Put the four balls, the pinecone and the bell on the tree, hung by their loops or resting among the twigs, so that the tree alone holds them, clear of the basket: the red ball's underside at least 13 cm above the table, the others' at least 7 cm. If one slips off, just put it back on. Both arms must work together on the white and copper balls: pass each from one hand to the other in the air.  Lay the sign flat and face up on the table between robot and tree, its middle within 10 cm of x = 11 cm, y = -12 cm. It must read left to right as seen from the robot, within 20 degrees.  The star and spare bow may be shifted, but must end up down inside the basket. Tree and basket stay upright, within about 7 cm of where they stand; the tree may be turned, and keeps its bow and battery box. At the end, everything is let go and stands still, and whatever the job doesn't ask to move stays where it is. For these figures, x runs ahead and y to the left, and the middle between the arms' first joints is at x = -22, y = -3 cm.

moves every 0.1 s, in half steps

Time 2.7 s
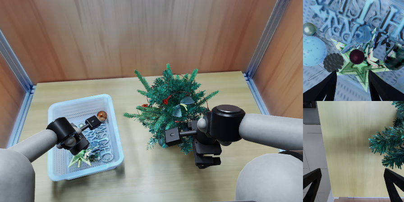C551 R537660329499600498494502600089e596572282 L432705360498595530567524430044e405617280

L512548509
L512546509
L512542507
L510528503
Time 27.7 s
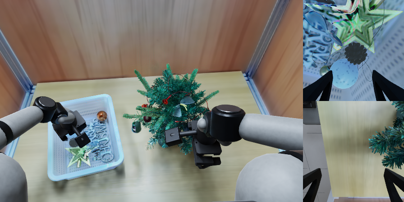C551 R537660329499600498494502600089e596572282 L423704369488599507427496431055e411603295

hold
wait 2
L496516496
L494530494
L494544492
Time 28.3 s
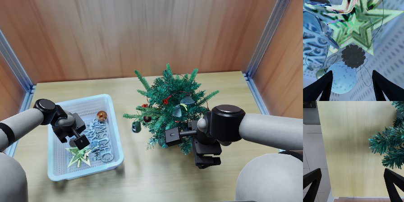C551 R537660329499600498494502600089e596572282 L421708368488599507427496432055e412605295

L496548492
L500544498
L502540500
L504528502
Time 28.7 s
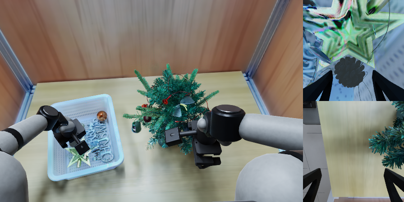C551 R537660329499600498494502600089e596572282 L420716367488599507427495432055e416609297

L506518502
L504510502500500500475
L500504502500500500475
L500502500500500500485
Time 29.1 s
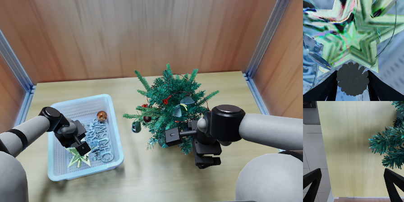C551 R537660329499600498494502600089e596572281 L421718368488599507427495432040e418611298

L500500500500500500491
L500500500500500500491
L500500500500500500491
R508506494 L500492500
R517512489 L500482498
R537526476 L500458496
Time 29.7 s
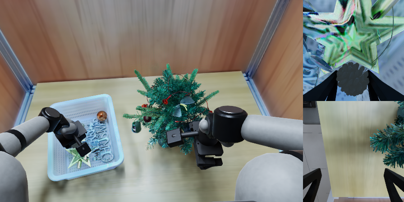C551 R538661329499600498494502600089e596571281 L422718367489599506426496433040e417611297

R552538465 L496436498
R562544457e504468458 L490420501
R562544459e500468462 L486420497
R566536469 L507416486500502502490
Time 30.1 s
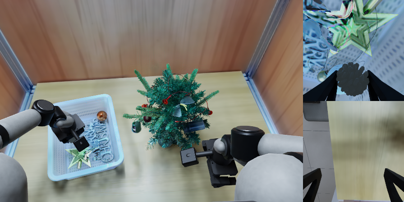C551 R549670319498600496493503600089e597567272 L423703365489599507426497433040e409600293

R563532477 L527408481500506500490
R547528474 L553396479500512498490
R533524478 L561392477500516498490
R514510495 L565392473500516496490
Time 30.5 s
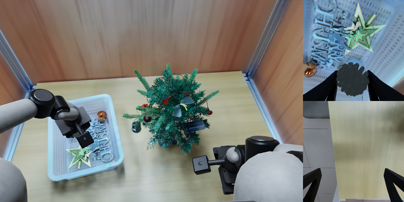C551 R557674316498600497494502600089e598564268 L436684360493600507419499441040e403588289

R508506498 L568394471500516496490
R506502498 L570396472500514500490
R504502500e494490504 L575398474502512502490
R504502500e492490506 L583400476504512502490
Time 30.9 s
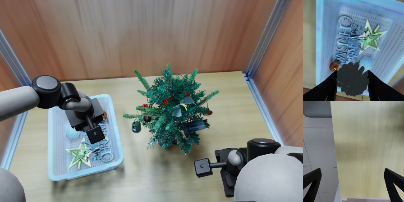C551 R558676314499600496495504600089e598564268 L452664354496600509413501451040e402577286

R499496510 L583404474504512502490
R495494510 L585406474502512504490
R498502494 L589408477502512504490
R498502494 L599410479506514504490
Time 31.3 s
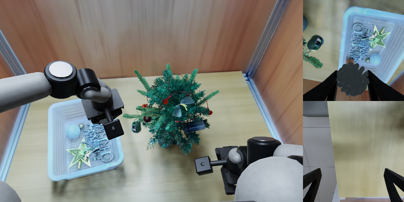C551 R558675316499600498494502600089e597563268 L469647349495599511409500458040e404571288

L603412479508516504490
L607416486508516504490
L609422490508516504490
R502502498 L614444494507518512490e579468562
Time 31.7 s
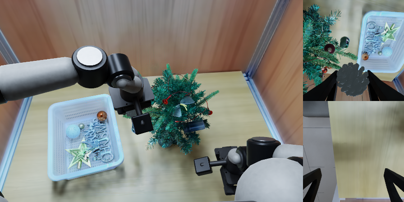C551 R558675316499600498494502600089e597563268 L489632347493598517405499468040e413567296

L622460498507520518490e605462570
L614482508507518522490
L602494511507516520490
L560512503503510514490e577476526
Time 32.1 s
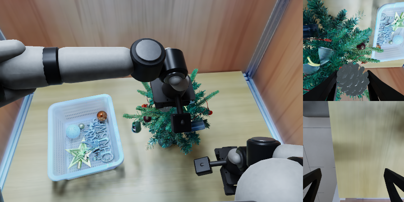C551 R558675316499600498494502600089e597563268 L511629349484596523403488480040e432564308

Re494492506 L524520499500502506490e546466504
Re494492506 L502508504
R500496508 L500498506
R497496510
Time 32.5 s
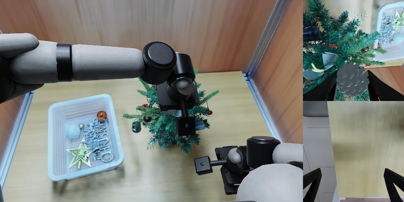C551 R558675316499600498494501600089e596562269 L512631349482596523403486480040e437560308

R500502494
R500504492
R500502496
hold
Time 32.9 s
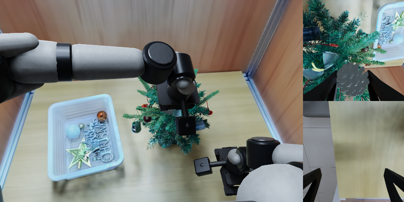C551 R558675316499600498494502600089e596562269 L512631349482596523403486480040e437560308

hold
hold
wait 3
L500512498
L500526496
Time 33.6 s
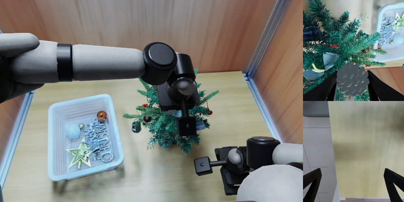C551 R558675316499600498494502600089e596562269 L512631349482596523403487479040e437560308

L500534496e512492499
L500536500e516488499
L498528504
L500520506
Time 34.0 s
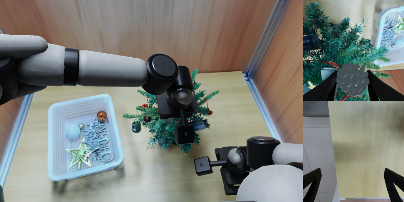C551 R558675316499600498494502600089e596562269 L512638348482596522403486480040e439559308

L500514504
L498512504
L500508506502500500514e508490498
L498506504502500500513e510486497
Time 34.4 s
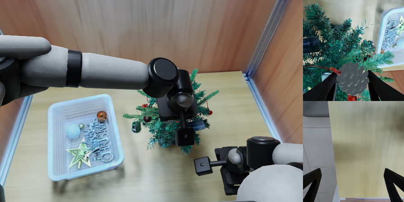C551 R558675316499600498494502600089e596562269 L513641348483596523403487480042e440559309

L496500504502500502510
L500496506
L500498504
L500498504
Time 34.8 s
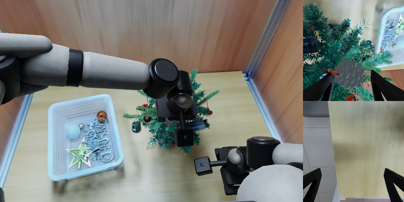C551 R558675316499600498494502600089e596562269 L512641348482596523403486480051e441558308

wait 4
L504484496
L509468490
L511450485
L511444477
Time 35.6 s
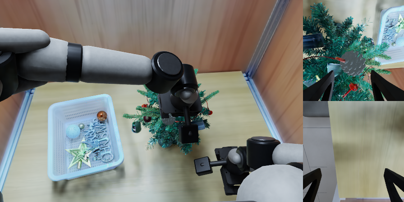C551 R558675316499600498494502600089e596562269 L515634346482596523403487480051e440555306

L469450482498482494500
L429456486499464486500e437454449
L384472498499448480500e408458429
L370482503501440476500
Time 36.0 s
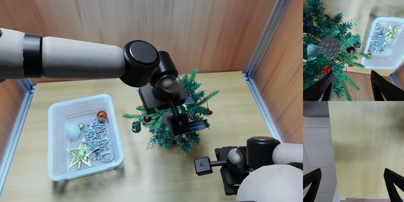C551 R558675316499600498494502600089e596562269 L501626345488597519410498456051e429548298

L370512505501440478525
L373538509501442484525
L385560514501444484516
L391572514499444484500
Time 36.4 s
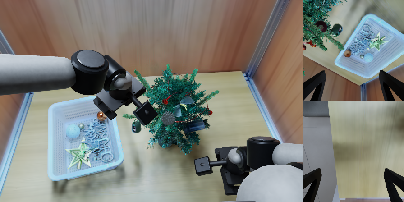C551 R558675316499600498494502600089e596562269 L477633349493598518435509424075e415550287

L393584520499442486500
L396588527499442486500
L400596533499442488500
L408600533499442488500
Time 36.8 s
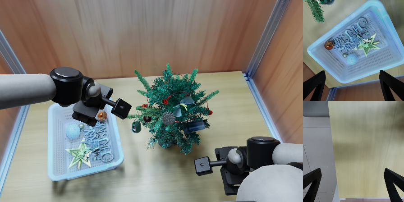C551 R558675316499600498494502600089e596562269 L459647354495599516466514407076e409558286

L414600536501442488500
L416600536501444488500
L416606534499448490500
L420608536497450490500
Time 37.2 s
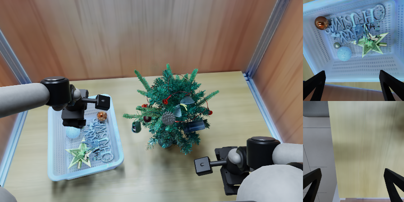C551 R558675316499600498494502600089e596562269 L438668365497599517511517402076e407574291

L430610536497452490500
L432610539499454490500e509598522
L436608533497456490500e517596521
L438608529497456490500
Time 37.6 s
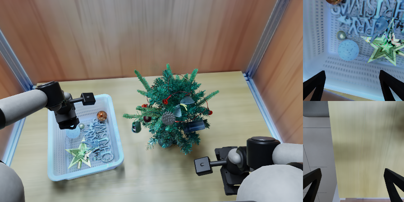C551 R558675316499600498494502600089e596562269 L425685374499599516541515410076e408589295

L457602522498470494500
L481594519498486496500
L505568510
L514542505
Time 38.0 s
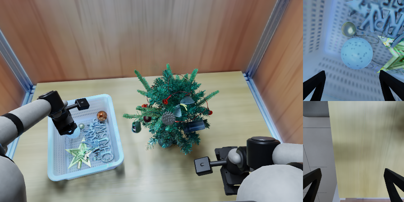C551 R558675316499600498494502600089e596562269 L417703378498599515555513417076e416602300

L514518501
L506506500
hold
hold
L502502498
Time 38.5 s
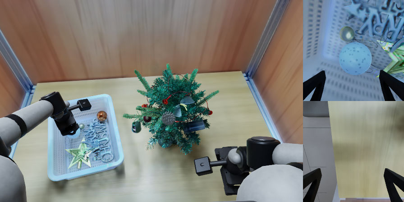C551 R558675316499600498494502600089e596562269 L418704379498599515554513417076e417604300

L502502498
hold
hold
hold
L500516498
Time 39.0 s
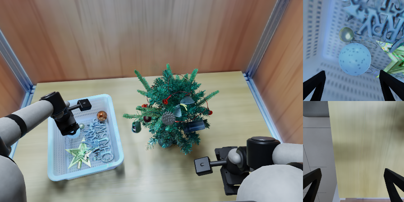C551 R558675316499600498494502600089e596562269 L418704379499599515554513417076e418604300

L500530498
L504546496
L508550498
L510546503
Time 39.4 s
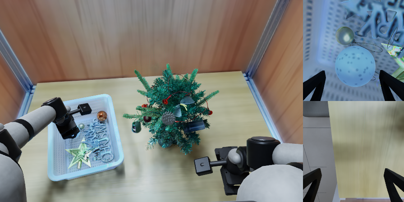C551 R558675316499600498494502600089e596562269 L416712379498599515554513417076e422608302

L510540503
L512528503
L512520501
L508510502500500498474
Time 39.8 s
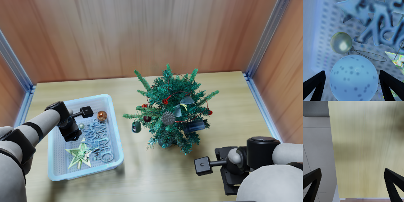C551 R558675316499600498494502600089e596562269 L417717380499599515554513417070e427612304

L506504500500500498474
L502502498500500500485
L502502498500500500493
L502500500500500500493
L504502500500500500493
R484502495498506506500 L502492498
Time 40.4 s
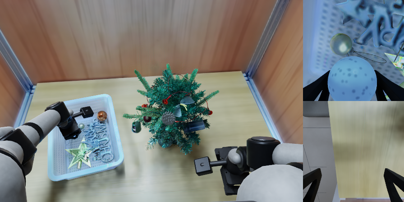C551 R558675316498600498495502600089e596562269 L418717380499599514554513417058e426611304

R468504492497510514500 L502482498
R433506486495522528500 L498458498
R405508479492532540500 L490436501
R383508474488536547500 L484420507
